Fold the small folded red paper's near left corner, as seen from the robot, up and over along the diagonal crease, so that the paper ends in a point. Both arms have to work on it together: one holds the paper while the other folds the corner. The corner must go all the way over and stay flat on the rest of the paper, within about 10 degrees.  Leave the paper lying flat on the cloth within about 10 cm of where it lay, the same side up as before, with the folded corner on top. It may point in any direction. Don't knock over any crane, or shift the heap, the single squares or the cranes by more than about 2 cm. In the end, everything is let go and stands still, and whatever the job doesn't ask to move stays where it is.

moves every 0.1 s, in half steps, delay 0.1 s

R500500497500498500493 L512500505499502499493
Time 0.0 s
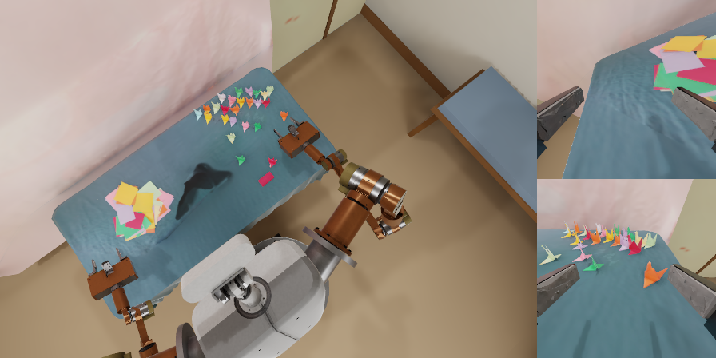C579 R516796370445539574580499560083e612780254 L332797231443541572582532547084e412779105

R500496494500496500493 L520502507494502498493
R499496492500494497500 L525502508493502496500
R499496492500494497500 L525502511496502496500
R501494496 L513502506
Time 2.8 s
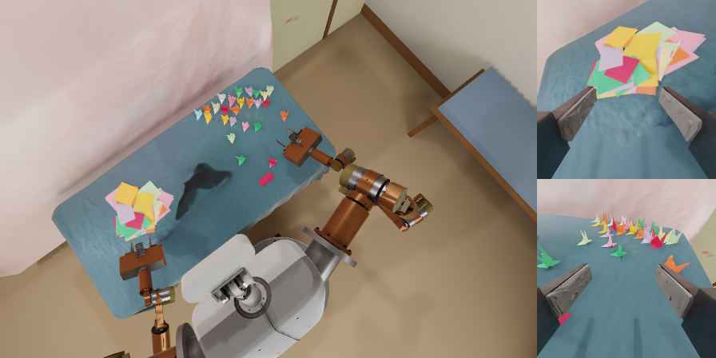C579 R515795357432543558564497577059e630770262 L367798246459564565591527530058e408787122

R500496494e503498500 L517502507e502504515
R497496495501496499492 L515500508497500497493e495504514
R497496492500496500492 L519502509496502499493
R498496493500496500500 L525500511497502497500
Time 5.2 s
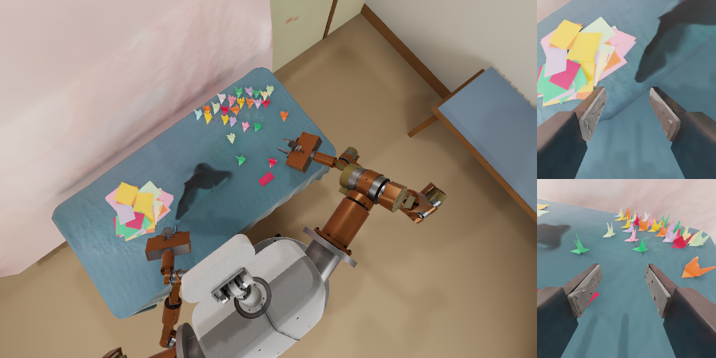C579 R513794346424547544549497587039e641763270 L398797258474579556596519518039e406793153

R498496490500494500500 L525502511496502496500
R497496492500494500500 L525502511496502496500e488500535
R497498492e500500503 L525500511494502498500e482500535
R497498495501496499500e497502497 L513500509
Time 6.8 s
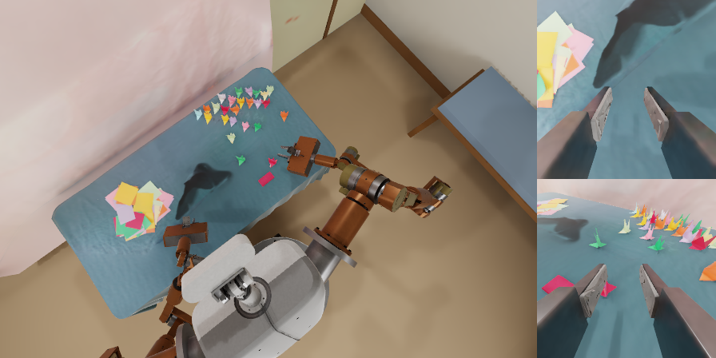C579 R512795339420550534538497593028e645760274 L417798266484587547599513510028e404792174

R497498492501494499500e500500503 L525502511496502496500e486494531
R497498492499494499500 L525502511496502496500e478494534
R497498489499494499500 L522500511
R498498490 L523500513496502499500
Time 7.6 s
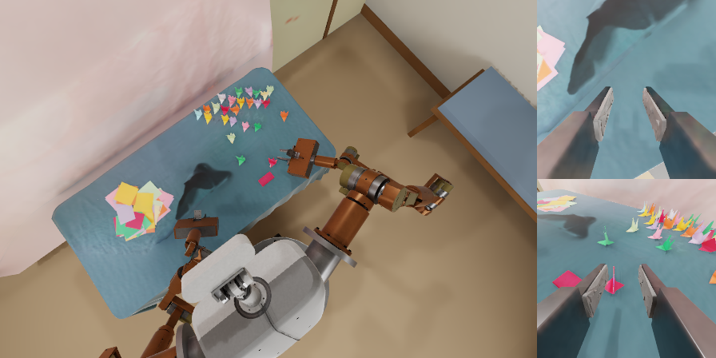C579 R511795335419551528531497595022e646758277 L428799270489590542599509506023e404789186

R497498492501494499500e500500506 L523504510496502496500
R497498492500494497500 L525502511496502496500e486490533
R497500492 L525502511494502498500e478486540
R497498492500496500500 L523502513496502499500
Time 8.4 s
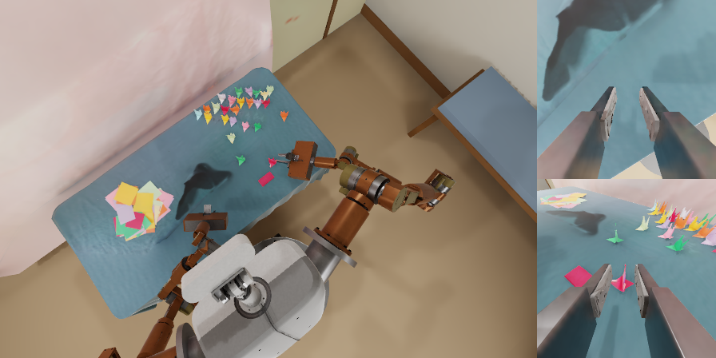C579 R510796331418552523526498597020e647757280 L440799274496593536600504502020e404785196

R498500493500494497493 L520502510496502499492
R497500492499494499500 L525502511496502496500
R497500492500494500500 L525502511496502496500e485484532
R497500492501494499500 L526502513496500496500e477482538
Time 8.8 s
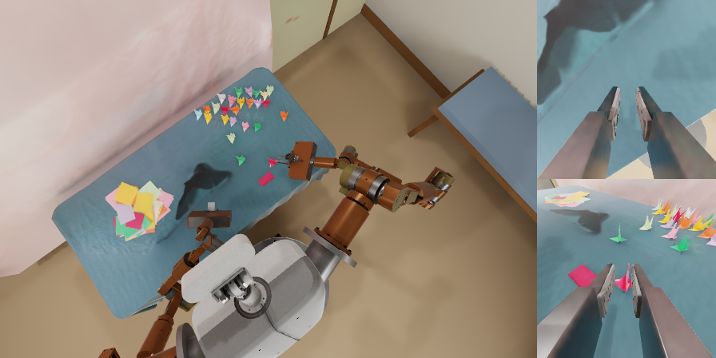C579 R510797330418553520523498597013e648757282 L444799276497594534600503501013e404784199

R497500492e497504500 L522502514497502497500
R497498492500494500500e497504500 L523502513496502496500
R497500489500494500500 L525502511494502498500
R498500493 L517500507e481482531
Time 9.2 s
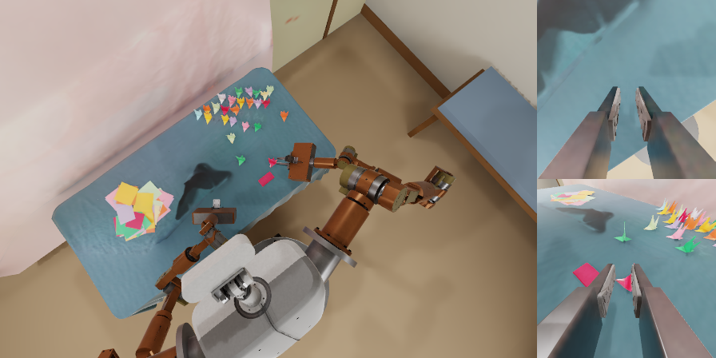C579 R509797328417553518520498598013e648757283 L449800278500595530600501500013e402781205

R497498495499496499495 L517500507497500497495e472480534
R498500493500494497495 L518502513497502497495
R497500492501494499500 L523502513497502497500
R497500492500494500500 L526502513496502496500
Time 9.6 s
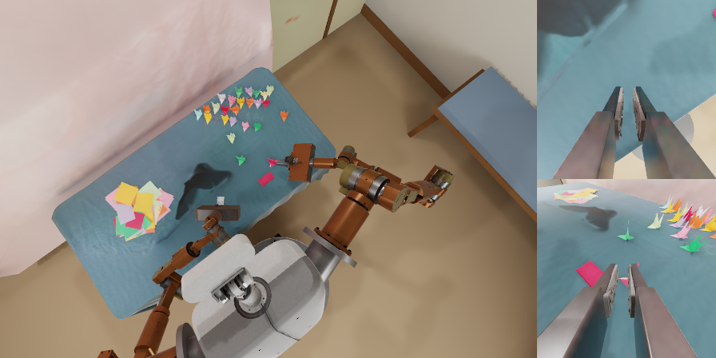C579 R509798326417554515517498599008e648756284 L454800280502596528600499498008e401777212

R497500492 L526504513496502496500e489478533
R497502492501494499500 L526502513496502496500e481474539
R495502490501494499500 L521502513496502499500
R497500492500494500500 L523502513496502499500
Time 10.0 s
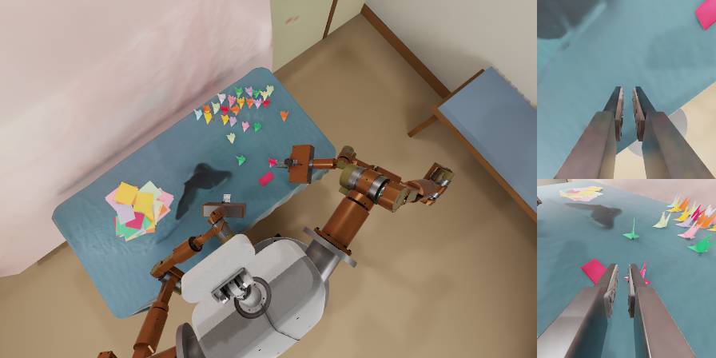C579 R509799325417555512514498599008e648756286 L459801282505597525600496496008e400773216

R497498495 L517500507e489480525
R498500496500496497492 L516500509497500497492e482478529
R498502493500494497492 L518502513496500496492
R497502492 L525504514496502496500
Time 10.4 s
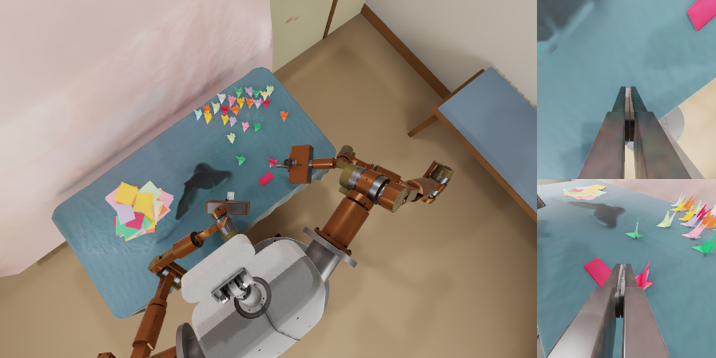C579 R508799323417555509510499599000e648756287 L464801284506597522600494496000e400769222

R497502492500494500500e497502503 L526504513496502496500
R497502492500494500500 L526502513496502496500e492472530
R497502492500494500500 L526502513e487466536
R497502492 L522502514496502499500
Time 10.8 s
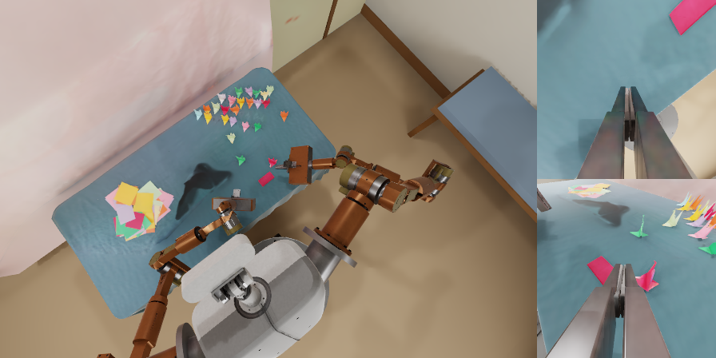C579 R508800321417555506507499600000e648756289 L470801286510598519599491493000e402766226

R498502493500494497500 L523502513494502498500
R498500496 L516500509
R497500497 L516502509497500497500e487474523
R497504495500494500500 L523506510496502496500e488468529
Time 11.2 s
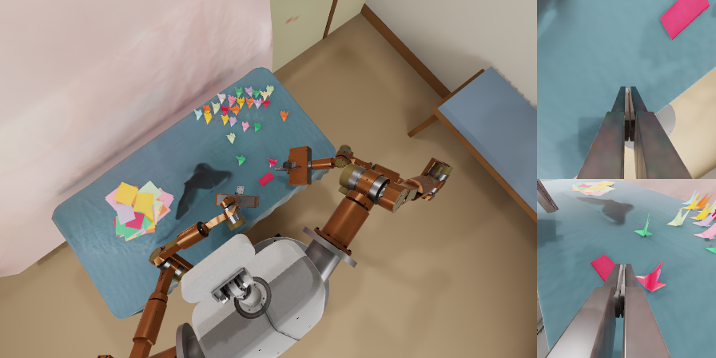C579 R508801320417556504504499600000e648756290 L475802288512598515599489493000e403762230

R498504493500492500500 L522502514496502496500
R498504493501494499500 L523502513496502496500
R498504493501494499500 L528504511496502496500
R497504495499494499500 L526504513496502496500e500468527
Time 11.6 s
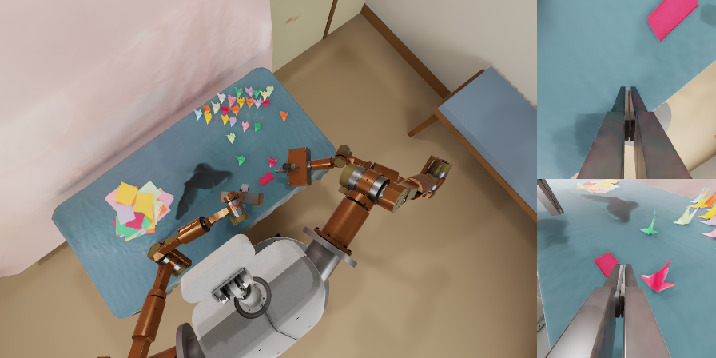C579 R507803319418557501501499600000e648756292 L478803290514598512599487492000e403758234

R497504495499494499500 L525504511496502496500e496462531
R498500496 L509500511
R500500497501496499500 L510502509497502497500
R498502496501494499500 L516506509496502496500
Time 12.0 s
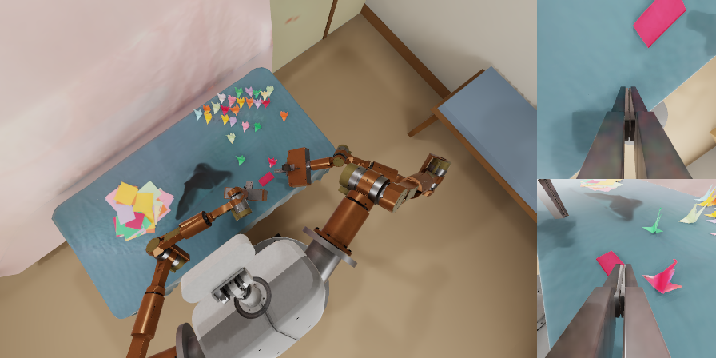C579 R507804318418557498498500600000e647756294 L483804292516598509598485490000e404752238

R497502497500492500500 L519506509496502496500e501472520
R497502497500494500500 L517504507496502496500e497466524
R500502497501496499500e494506500 L513502509496500499500
R500500497501496499500e496506499 L512502508496500499500
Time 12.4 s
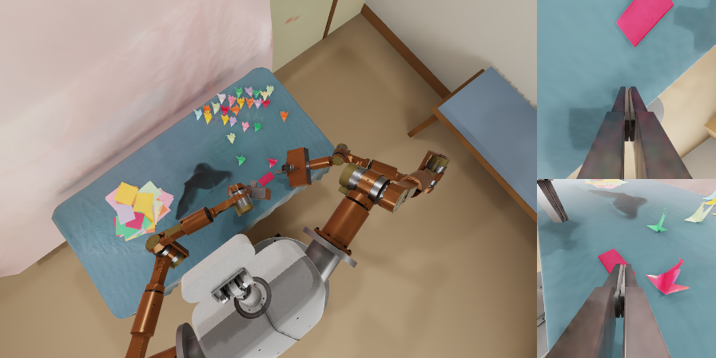C579 R507805317419558495494500600000e647756297 L487805293519598505598482489000e405748241

R497500497499496499500 L513502506497502497500
R497500497500496500500 L510502506497500497500e497476516
R499500499500496500500 L510502506497500497500e491470519
L507500507
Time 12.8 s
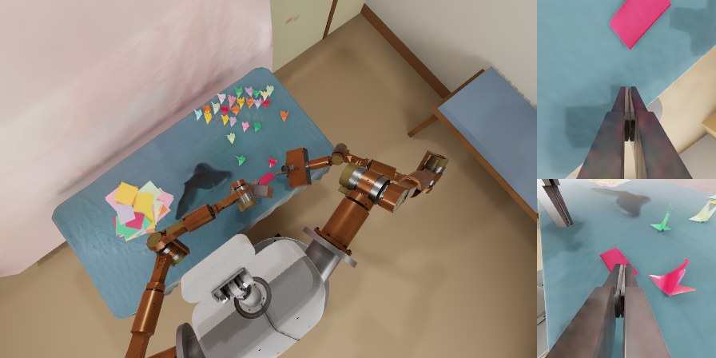C579 R507806316419558493492500600000e646757297 L490806293520598502597480489000e407745243

R499498499500496500500 L506502505499500499500
R500500497 L506504505
R499500499501496499500 L506504505497502497500e497478513
R499500499 L507502504e495474514
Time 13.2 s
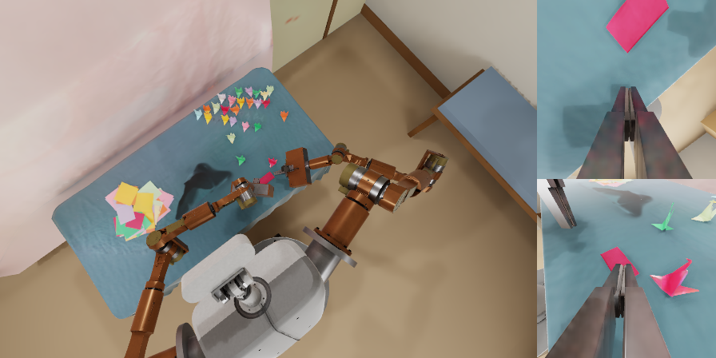C579 R507806316419558492490501600000e646757298 L491806294521598501597479488000e407743244

R499500499500496500500 L505500507
R500502497 L506502505499500499500
L509502505497500497500
R500500500500496500500 L509502505e502480510
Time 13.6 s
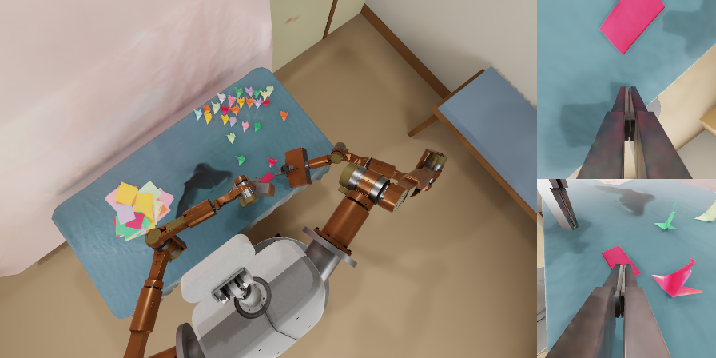C579 R507806316420559491489501599000e646757299 L492807295522598499597478488000e407739246

R499502499 L506504505497500497500e499476513
R499502499499496499500e494506500 L505502507
L502500504
hold
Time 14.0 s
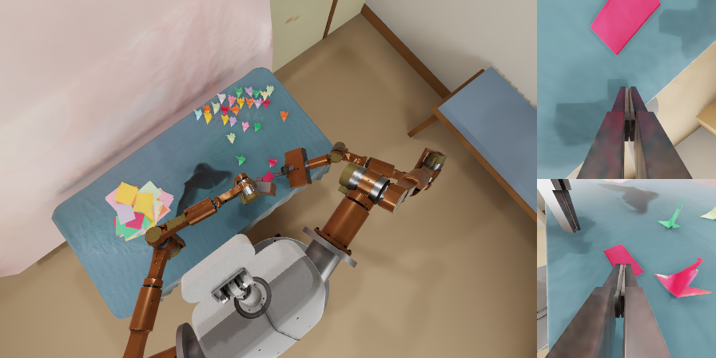C579 R507807315420559488486502599000e646757300 L493808295523597497596477488000e408737247

hold
hold
hold
hold
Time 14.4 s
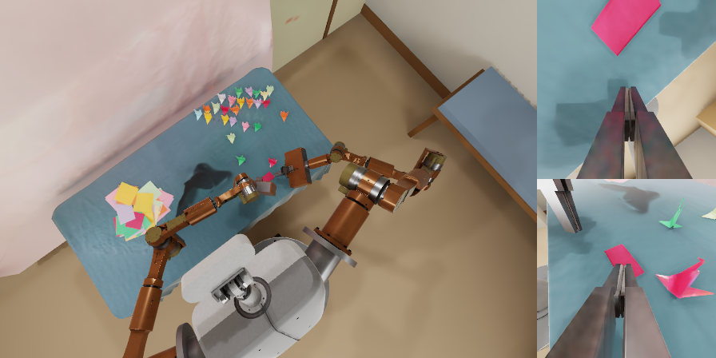C579 R507807315420559488486502599000e645758300 L493808296523597497596477488000e408736247

hold
R499502499 L500502500
R494504500 L500506500
R493504502 L500506500
R494504500 L500506500e495486506
R493504499 L500504500e492482509
R494504500
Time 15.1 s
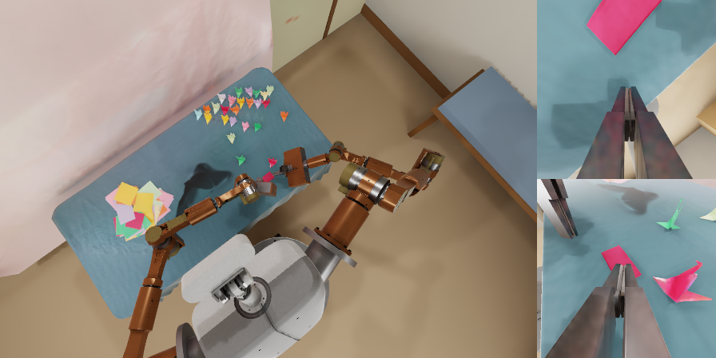C579 R505808316420559488486501599000e644759300 L494809295524597497596476488000e408736248

R494504500 L500504500
R494504500 L500506500
R493504499503500500500 L500506500
R493506499 L500506500e495486506
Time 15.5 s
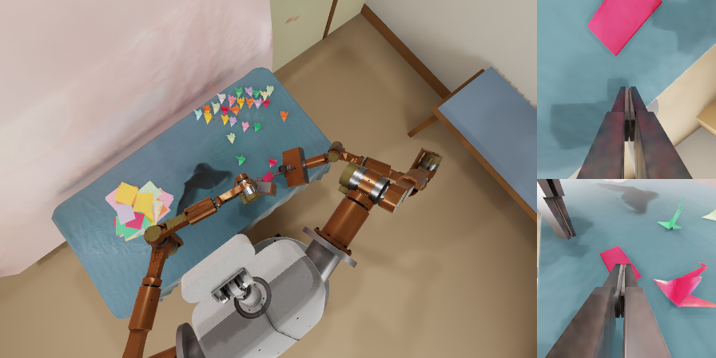C579 R504809316420559488486501599000e643760300 L494809295524597497596476488000e408734248

R494506500 L499506499e493482507
R493504499 L497504500
R493506499 L500504500
R494506500 L500506500
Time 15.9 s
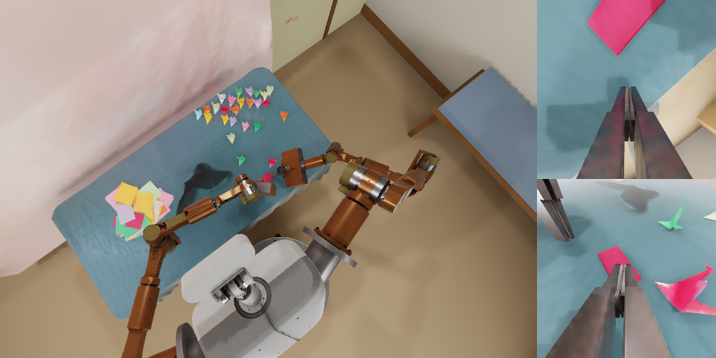C579 R503810316420559489486500599000e642762300 L493811295523597497596476488000e407733249

R494506500 L500506500
R496504499 L500506500
R496504499500498500500 L500506500e495488506
R494506500 L500506500e495486506
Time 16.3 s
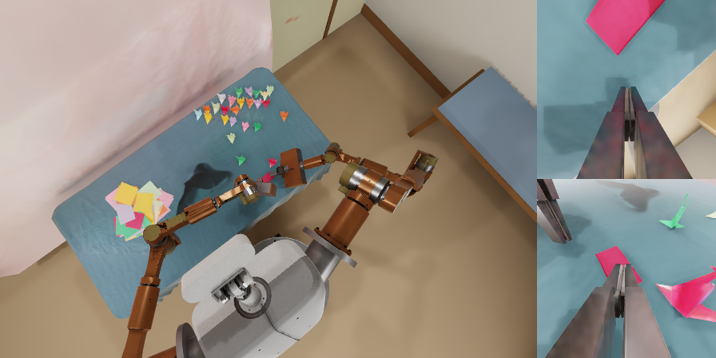C579 R502811316420559489486500599000e641763300 L494812295523597497596476488000e407733249

R494506500 L499506501
R496504499 L500506500
R497506500 L500506500
R496508502 L500508500
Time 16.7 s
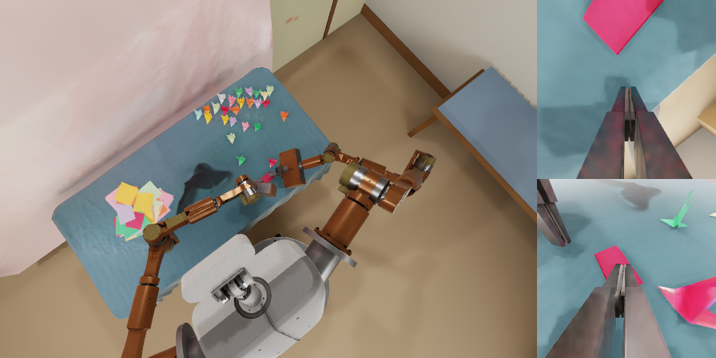C579 R501812316420559488485500599000e640764300 L494813295523597497596476488000e407732250

R496508499e492510491 L500510500499500499500
R497504500 L500506500e496490504
L500504503e498486506
L499502507
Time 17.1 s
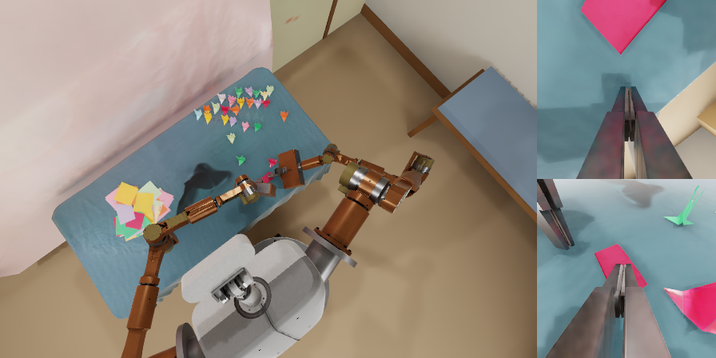C579 R500813315420559488485501599000e639765299 L494815295524597496596476488000e408732250

L499504507
L500504506
L500502506
L502502507
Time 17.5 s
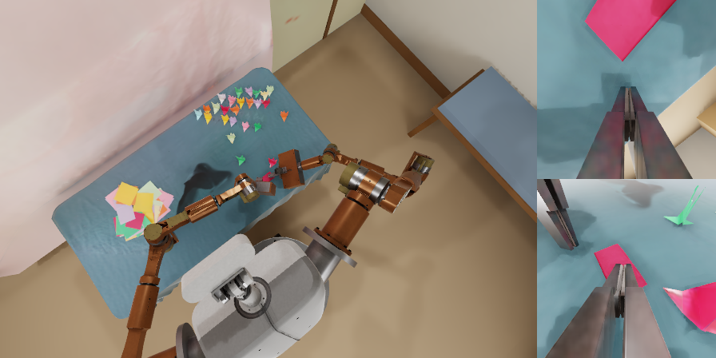C579 R500813315420559488485501599000e639765299 L493815297524597497596476488000e408731250

L502502507
L502500504e500488506
L500502503e499488504
L499502504
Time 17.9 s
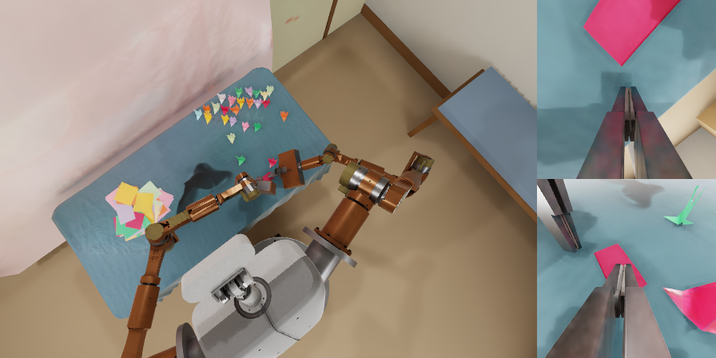C579 R500813315420559488485501599000e639765299 L494815298524597497596476488000e410730250

L500504503
L500504503
L500504503
L500504503
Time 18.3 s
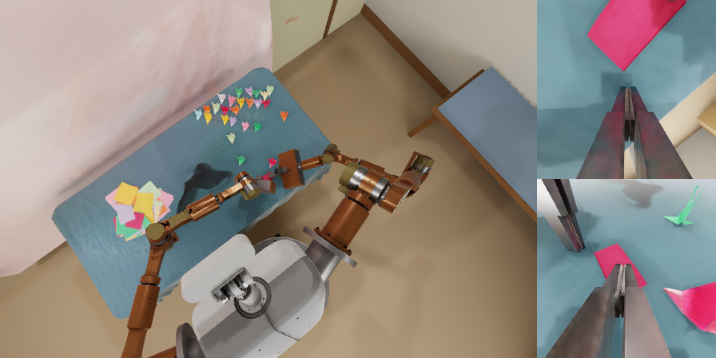C579 R500813315420559488485501599000e639765299 L493816299524597497596476488000e410729250

L500504503
L500504503
L500504503e502490504
L502504504e502488504
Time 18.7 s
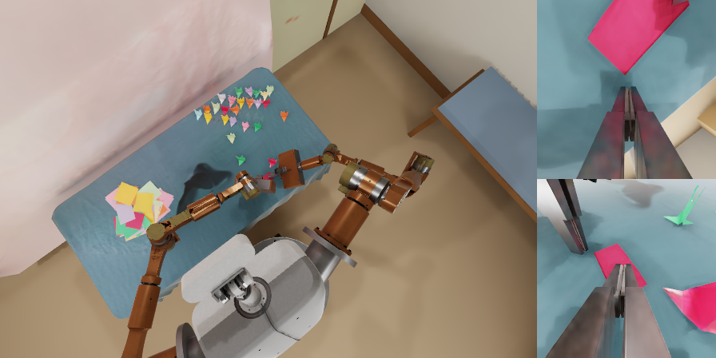C579 R500813315420559488485501599000e639765299 L494817299524597496596476488000e411729250

L499504504
L500504503
L500500500
L500500500
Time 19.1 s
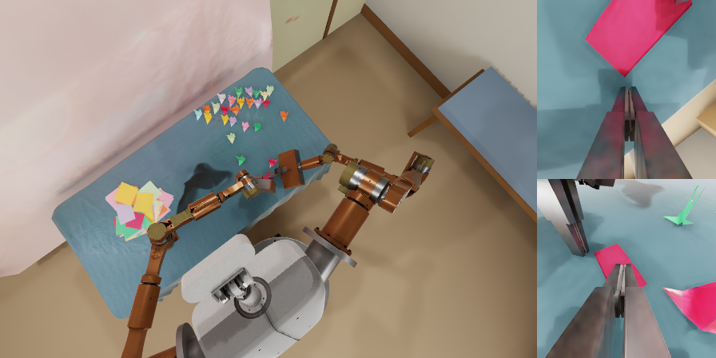C579 R500813315420559488485501599000e639765299 L494817300524597496596476489000e412728251

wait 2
R500504500
R500506500 L500500503
R500508500
R503508500
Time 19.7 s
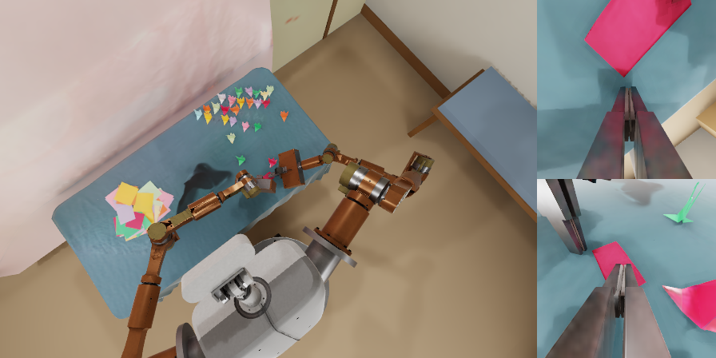C579 R500814316421560488485500599000e638765299 L494817300524597496596476488000e412728251

R503508500 L500500503
R504508501
R504506501
R504506501 L501500501
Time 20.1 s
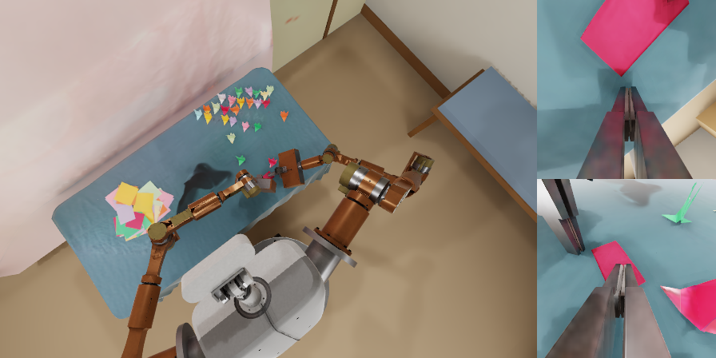C579 R500814316420558488485500599000e639765298 L494817300524597496596476488000e412728251

R503506500 Le502490504
R503504500 Le500490503
hold
R503504500
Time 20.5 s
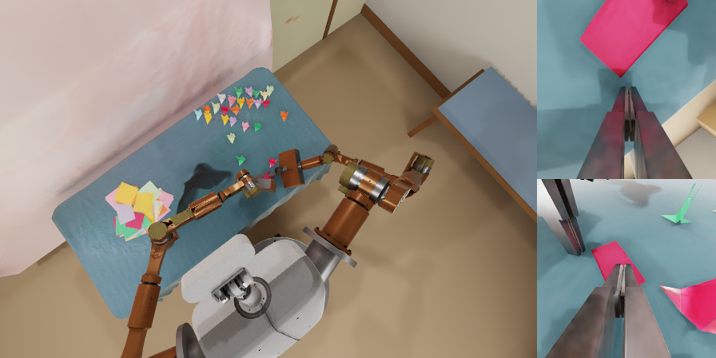C579 R500814316419558488486500599000e639765298 L494817300524597496596476488000e413727251

hold
hold
hold
hold
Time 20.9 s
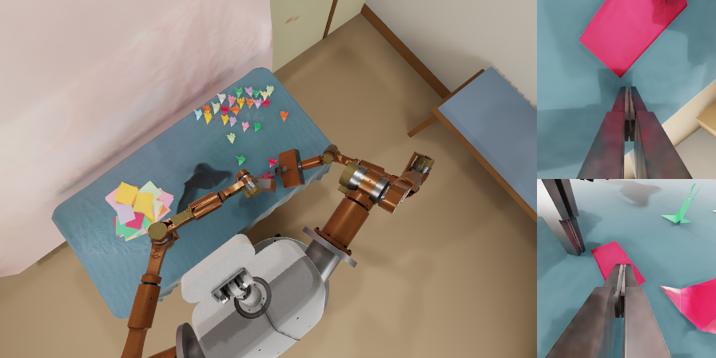C579 R500814316419558488486500599000e639765298 L494817300524597496596476488000e413727251

L497498503
L498498506
L498498509
L498500511
L499500510
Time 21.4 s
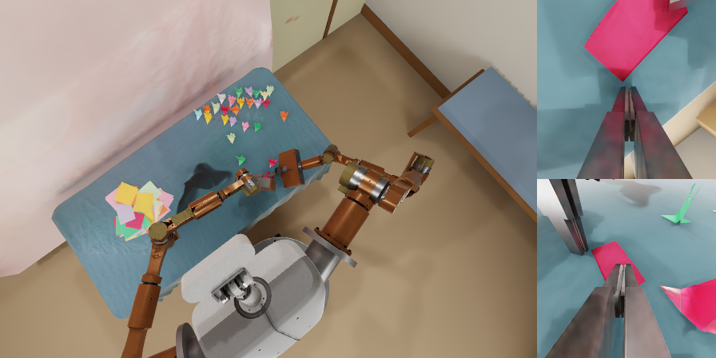C579 R500814316419558488486500599000e639765298 L494817301524597496596475488000e413726251

L501500511
L499494510507500504500
L499490507513498506500
R501504499 L502486507522496506500
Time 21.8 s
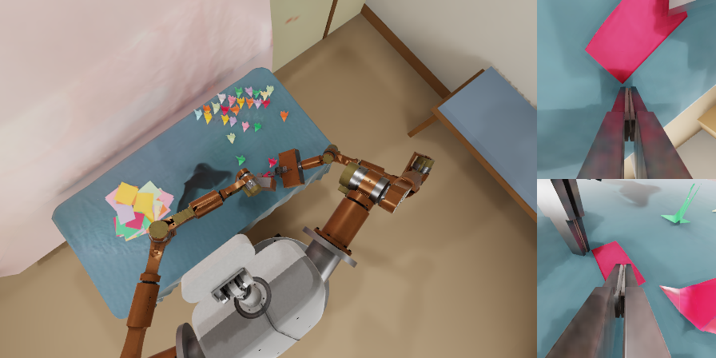C579 R500814316419558489486500599000e639765298 L494817302523597498597477488000e414722253

R501504499 L501486508529496507500
R503504500 L498486511532498509500
R503504500 L498486514535498509500
R501504499 L497488519536498511500e496492502
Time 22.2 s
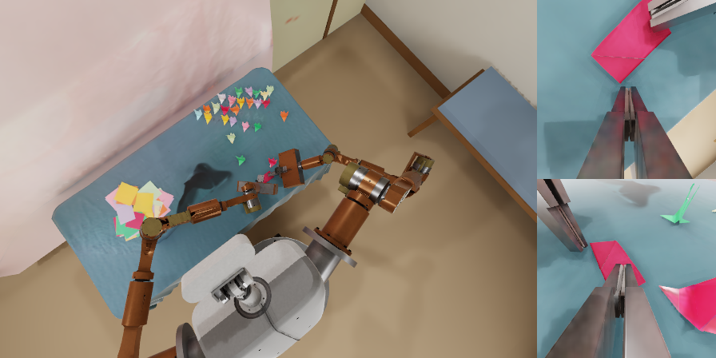C579 R500814316419558489486500599000e639765298 L494815303517597519598485489000e410716255

R501504499 L497490521533500511500e500510497
R504504498 L499494513519500506500
R504504498 L499500510514500505500
R501504499 L500500516517498505500
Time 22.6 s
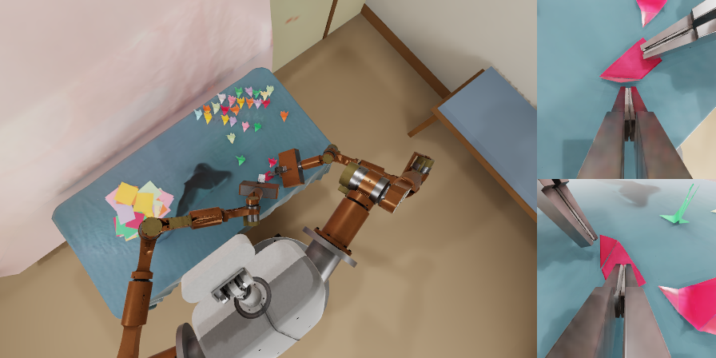C579 R500814317419558489486500599000e639765298 L494812308511591540599493487000e410716255

L498502514517500505500e504524493
R503504497 L499502507510500504500e498528493
R504504498 L500504506507500504500
R503504500 L502504510509500502500
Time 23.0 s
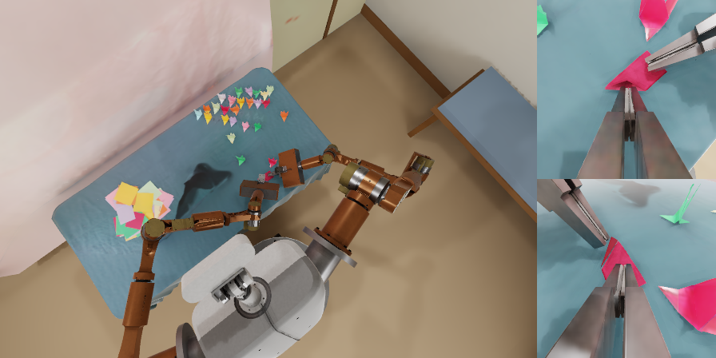C579 R500814317419558489486500599000e639765298 L493813310508587548599498487000e411719254

R501504499 L502502510509500502500
R503504497 L501502508507500501500e499526492
R503504500 L501504508507500501500e498530490
R501504499 L501504501
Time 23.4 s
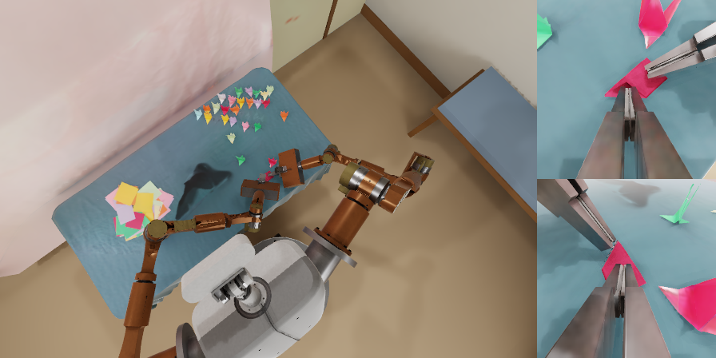C579 R500814317419558489486500599000e639765298 L494813312507585553599500487000e412721253

R503502497 L500504503
R504504498 L500504506503500500500
R503504500 L501504508e499524492
R501504499 L502504507503500500500e498528490
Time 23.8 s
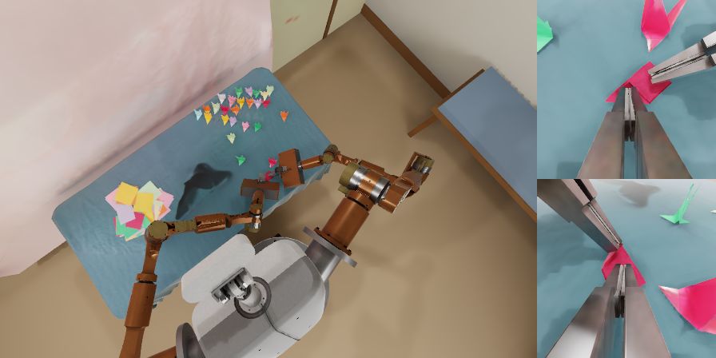C579 R500814317419558489486500599000e639765298 L494814313507583555599500486000e412724252

R503504497 L502506504503498500500
R501504499 L500504503
R503504500 L499504504
R504504498 L500506506
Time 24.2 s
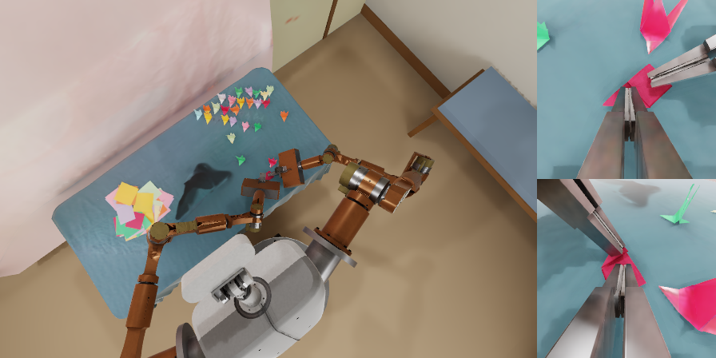C579 R500814317419558489486500599000e639765298 L494815314507583556599500487000e412728251

R501504499 L500508506e499520492
R501504499 L500504503e497522492
R504504498 L500504497
R504504498
